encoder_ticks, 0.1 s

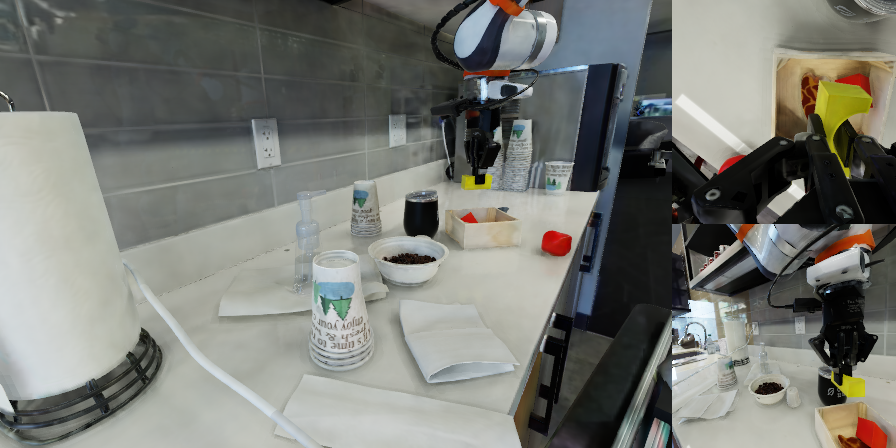R joints -21 -8 0 -138 0 130 105, 440 -168 159, 0 0 -100, 80 -60 0, 15. Camera 44 558 302, 76 -58 -30, -62 -79 -6
1808,1952,2051,474,2052,3527,3248,15

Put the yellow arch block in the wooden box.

1809,1998,2051,450,2054,3594,3246,0
